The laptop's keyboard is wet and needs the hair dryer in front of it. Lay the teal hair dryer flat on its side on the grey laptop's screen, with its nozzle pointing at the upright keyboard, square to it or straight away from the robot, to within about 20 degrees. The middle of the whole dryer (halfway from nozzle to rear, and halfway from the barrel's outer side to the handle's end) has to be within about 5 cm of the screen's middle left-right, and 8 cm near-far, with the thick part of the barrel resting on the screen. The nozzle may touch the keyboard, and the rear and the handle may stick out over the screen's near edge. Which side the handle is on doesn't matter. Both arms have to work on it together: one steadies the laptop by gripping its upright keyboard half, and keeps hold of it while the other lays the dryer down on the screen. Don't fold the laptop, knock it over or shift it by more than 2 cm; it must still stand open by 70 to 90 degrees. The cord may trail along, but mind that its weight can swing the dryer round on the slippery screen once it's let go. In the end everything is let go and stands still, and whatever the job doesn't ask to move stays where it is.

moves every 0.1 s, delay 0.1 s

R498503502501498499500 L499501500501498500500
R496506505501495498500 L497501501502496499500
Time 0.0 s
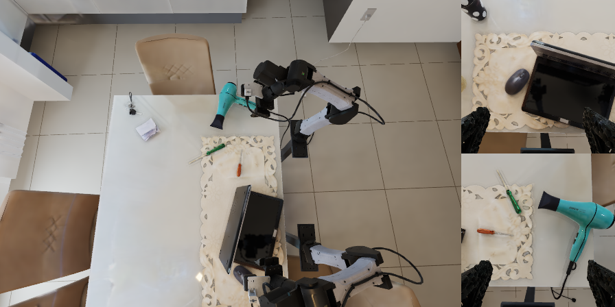C576 R519708353454589499499501600094 L520710195453588499499500600094

R491512509503491497500 L495503502505491498500
R488517513504487496500 L492504502507487498500
R483522515505481495500 L490503503509482497493
R480525517505477495500 L488502503510479498493
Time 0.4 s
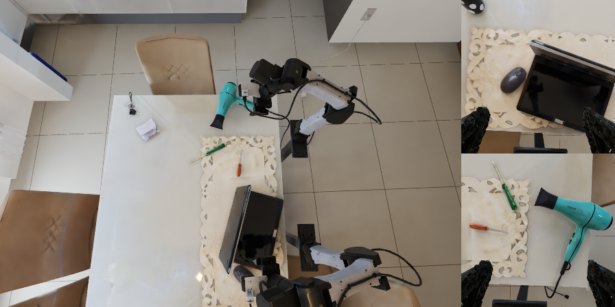C576 R517712356458591499493498600094 L519712196456590501492495600093

R477526518505474495500 L487500502511477498494
R477526518506473495500 L487499501511475498500
R477525517506472495500 L487498501511474498495
R477523517506472496500 L488499502511474497500
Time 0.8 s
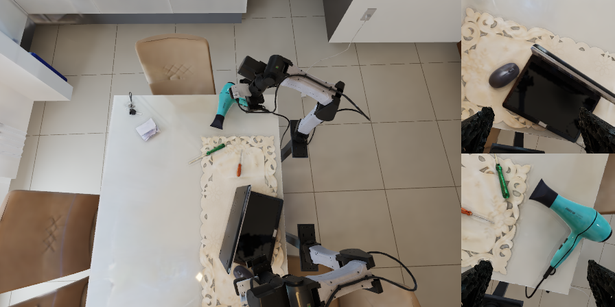C576 R511722363469595496472495596094 L514714197459591502472486595085

R476520519506472497500 L489501502511474497495
R476518520506473498500 L490501502511474496500
R476518521507473497500 L492502502511474496495
R477520521507473496500 L492502503512474495500
